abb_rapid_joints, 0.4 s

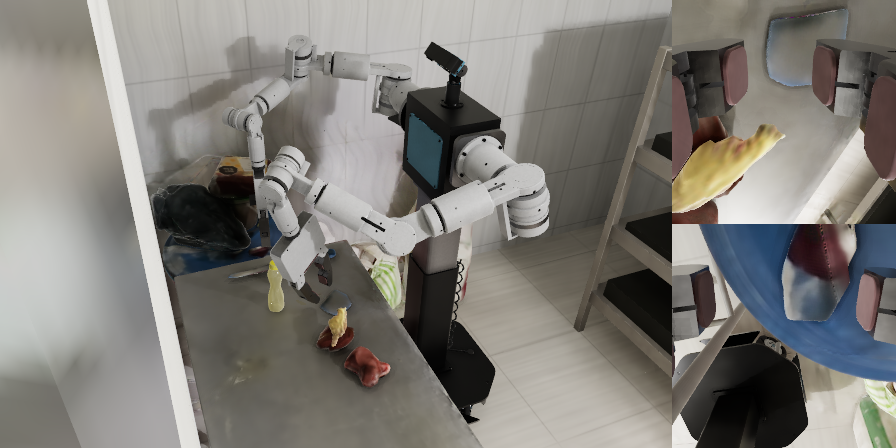R joints 6 70 -21 -58 107 77 46, 548 -307 -50, -1 3 -100, -23 -97 -3, 101. L joints -162 -94 125 -53 -60 124 11, 509 226 102, -31 -19 -93, -78 -50 36, 53. Camera 909 1477 1232, -28 -78 -56, -94 34 0
T_ROB_R: MoveAbsJ [6.3,70.2,-20.7,-57.8,107.3,76.9,46.3], vmax, fine, tool0;
T_ROB_R: g_MoveTo 101.0;
T_ROB_L: MoveAbsJ [-161.9,-94.0,124.6,-53.0,-59.5,123.5,10.5], vmax, fine, tool0;
T_ROB_L: g_MoveTo 53.3;

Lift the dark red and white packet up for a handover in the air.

T_ROB_R: MoveAbsJ [5.6,71.5,-22.8,-54.3,107.3,77.5,50.0], vmax, fine, tool0;
T_ROB_R: g_MoveTo 100.6;
T_ROB_L: MoveAbsJ [-161.7,-94.1,124.7,-53.0,-59.6,123.4,10.9], vmax, fine, tool0;
T_ROB_L: g_MoveTo 53.0;
